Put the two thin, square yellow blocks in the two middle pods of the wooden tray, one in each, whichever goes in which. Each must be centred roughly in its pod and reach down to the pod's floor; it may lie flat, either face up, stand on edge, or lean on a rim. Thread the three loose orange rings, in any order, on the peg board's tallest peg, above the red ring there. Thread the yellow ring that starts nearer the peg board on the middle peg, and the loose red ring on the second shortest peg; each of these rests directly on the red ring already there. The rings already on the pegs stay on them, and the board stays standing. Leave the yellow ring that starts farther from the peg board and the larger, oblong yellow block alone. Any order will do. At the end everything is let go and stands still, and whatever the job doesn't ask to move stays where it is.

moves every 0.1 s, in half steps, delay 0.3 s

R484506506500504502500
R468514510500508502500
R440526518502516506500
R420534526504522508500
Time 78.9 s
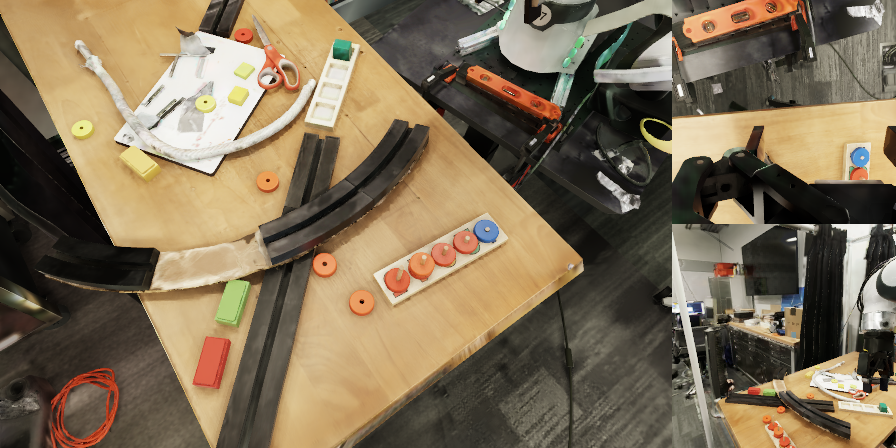C562 R559600380534593489550472418082e626503461

R408542532504526508500
R430532526504520506500
R428532526506520506500
R420532526506522508500
R408534530508526510500
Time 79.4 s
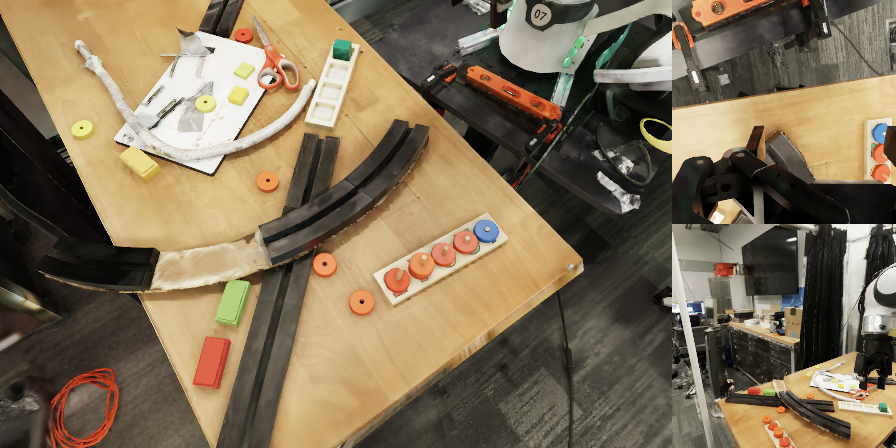C562 R549605383530594485542473413082e624501457

R424524526506522506500
R420526526508522506500
R414528526508524506500
R404532530510528508500
R422526526508522506500
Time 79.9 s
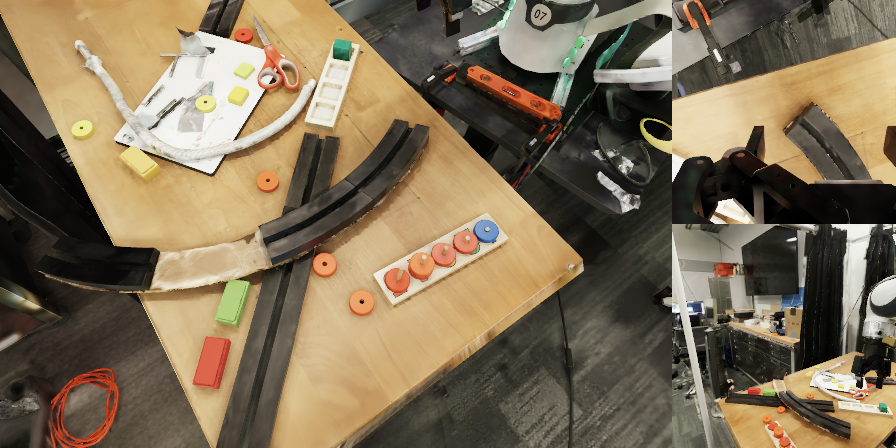C562 R538611388525595483531476408082e618498451

R420528526508522506500
R414530526510524506500
R404532530510528508500
R420526526510522506500
R418530528510522504466
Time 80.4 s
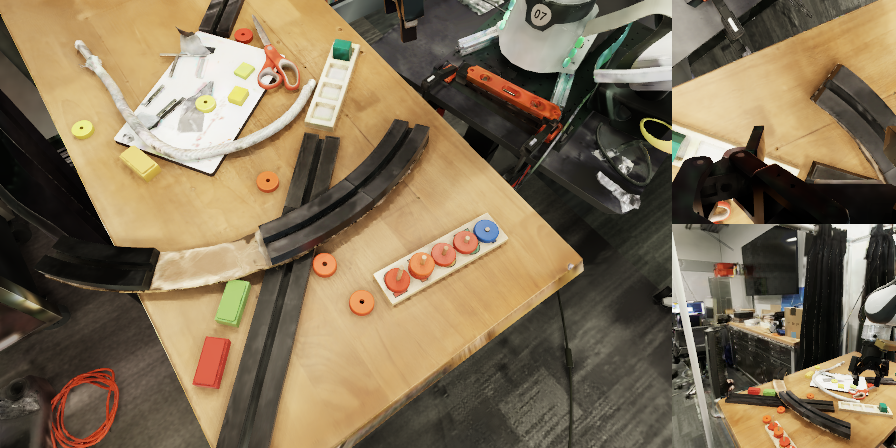C562 R525616392519597483518479404082e610495445

R414532530510524504466
R402534532510528506470
R420528526508522504479
R418530526510522504489
R414532526510524504500
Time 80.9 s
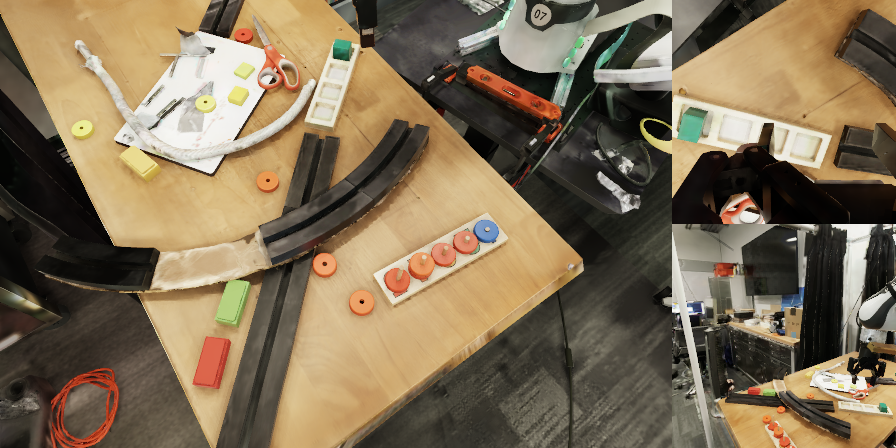C562 R512621396513598484504483402065e600494439

R404534528510528506500
R420528524508522504500
R418532526508524504500
R414532526508526504500
R404536528508530504500
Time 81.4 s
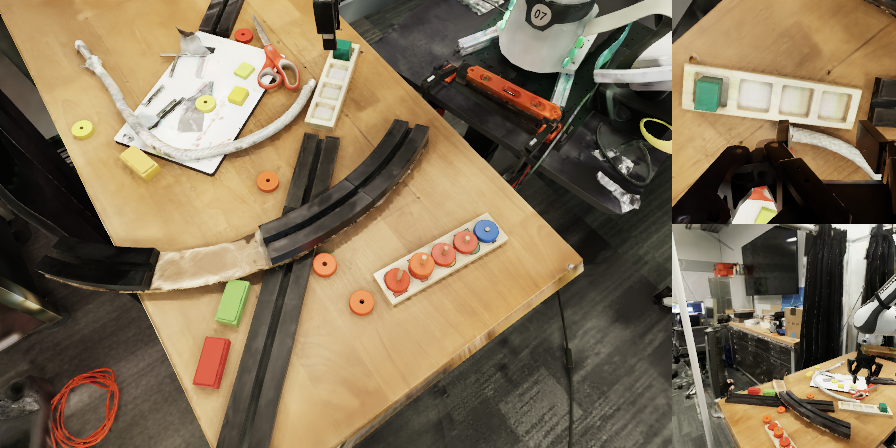C562 R499627401508599487491488401049e589495433

R420528520506524504500
R416532520506524502500
R412534520508526502500
R402536524508530504500
R420530520506524504500
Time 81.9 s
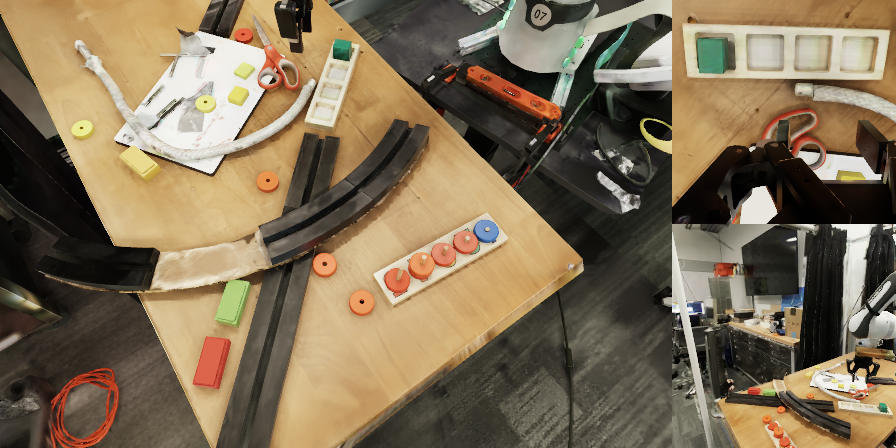C562 R486632406505599491477492403049e578498428

R418534522506526504500
R418536522506526502500
R414534522506526502500
R424530518506522502500
R432530514506520502500
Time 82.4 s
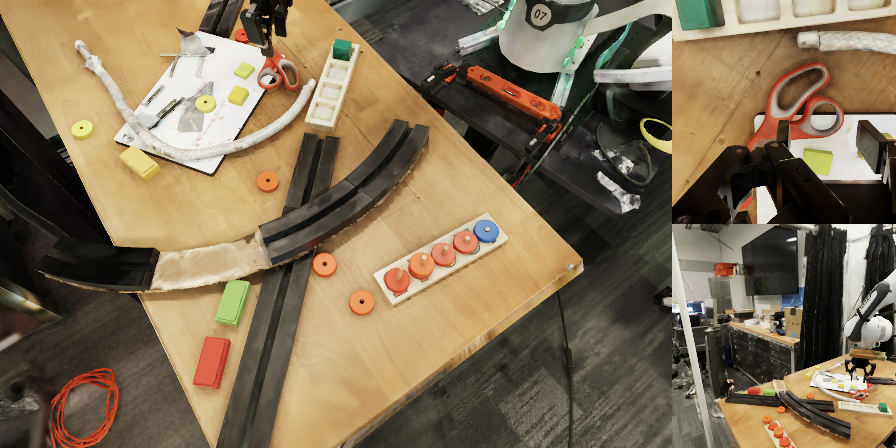C562 R474638410502600495464496407049e568503422

R442526510504518502500
R450522508502516502500
R456518508502512502500
R462514508502510502500
R466512508502510502500
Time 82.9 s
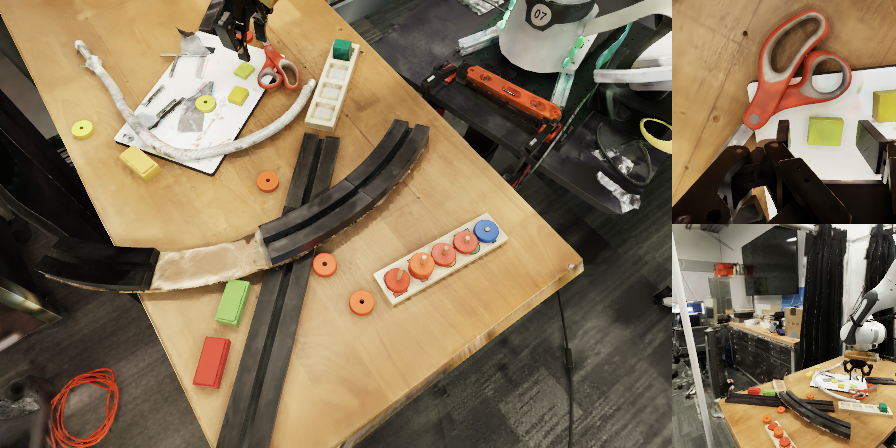C562 R464643413501600499453500412049e559508418

R472508504500508502500
R478510504500506502500
R480512502
R482516502
R482512502
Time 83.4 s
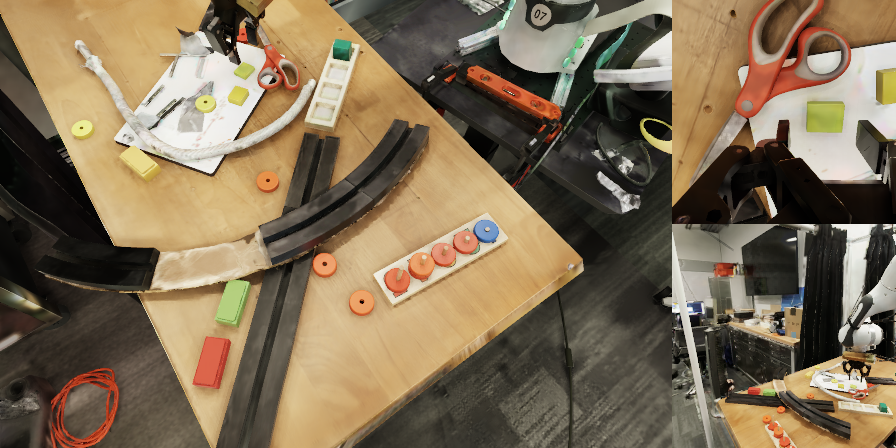C562 R459646414501600501450501414049e555511417

R484508500
R484504500
R486500500
R486498498
R486498498
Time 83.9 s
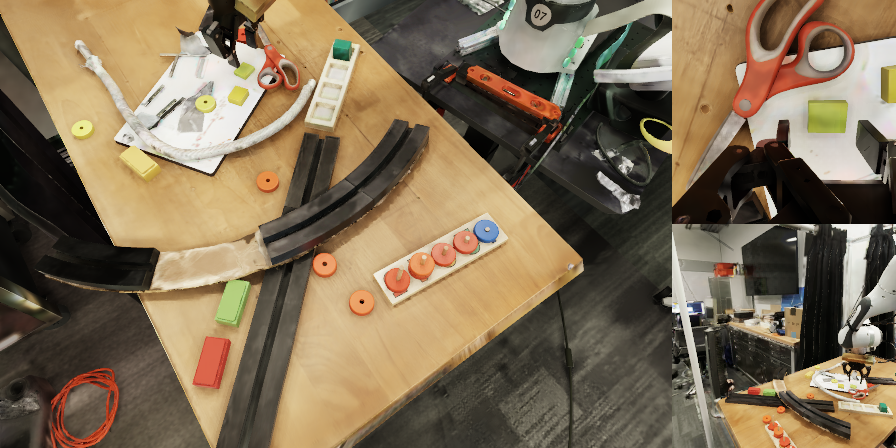C562 R459648415501600501449501414049e554512416

R488500500
R492502500
R496502500
hold
hold
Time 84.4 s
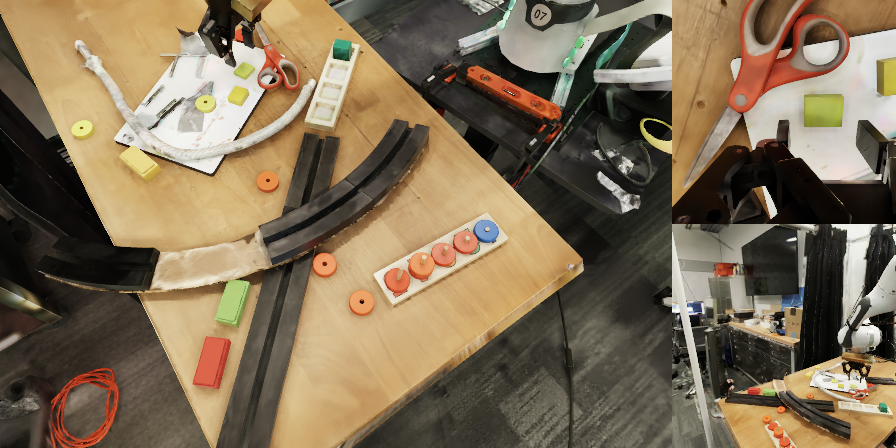C562 R457648415500600500448500415049e553513416

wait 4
R502508496
R500516494500496500500
R500520494
R500522496
R500522500
R498520500
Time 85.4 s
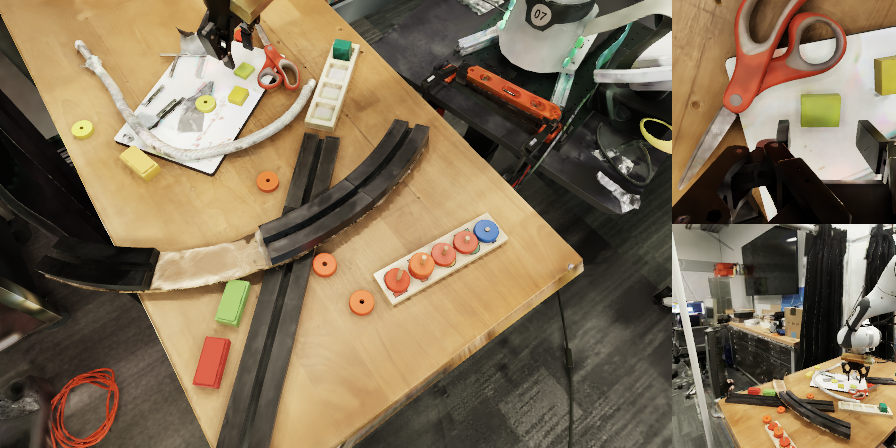C562 R457649414500600500448500415049e552513416

R498520502
R498520502
R498516502
R498512502
R498506500
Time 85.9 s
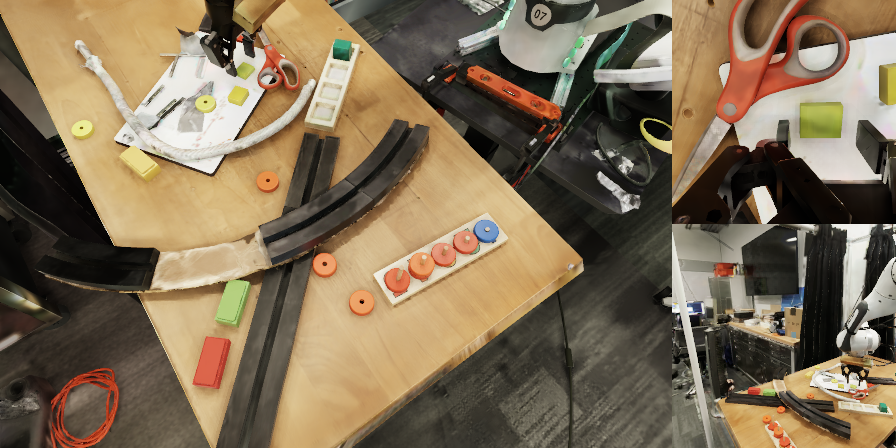C562 R457653413500600500448500415049e551515415

hold
hold
hold
hold
hold
R500502502500498498460
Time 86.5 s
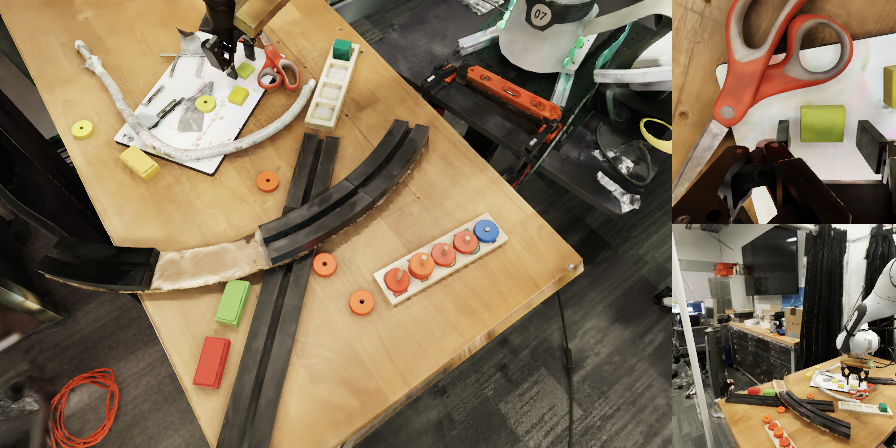C562 R457654413500600500448500414049e550516414

R500500502500498498460
R500500500500500498460
R502500500500500498464
R504500500500500498470
R504500500500500498470
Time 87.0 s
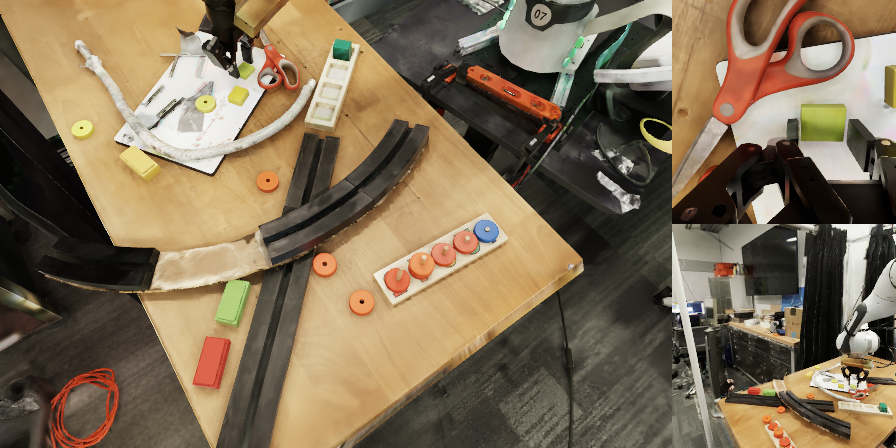C562 R456654414500600500450500414034e550516414

R504500500500500498470
hold
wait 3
R502484500
R502468500
R500426500500498500490
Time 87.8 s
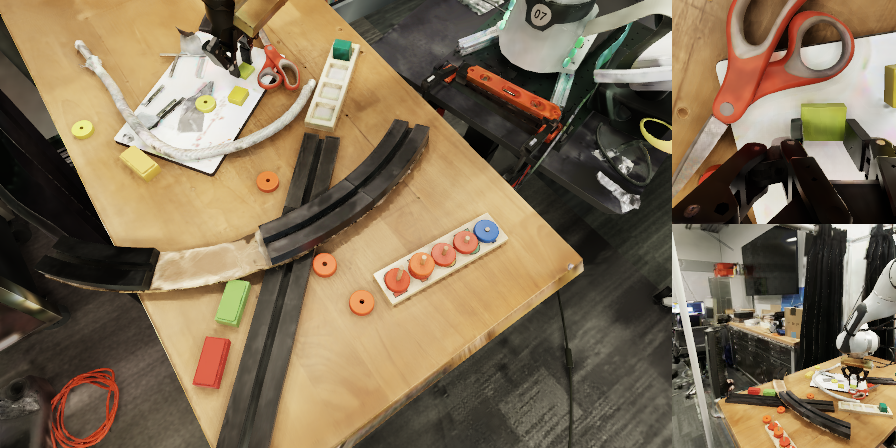C562 R456654414500600500450500414031e550516415

R502388502500496502490
R530366496500490502490
R562358488500486502490
R594392480502484502490
R616428476502484502490
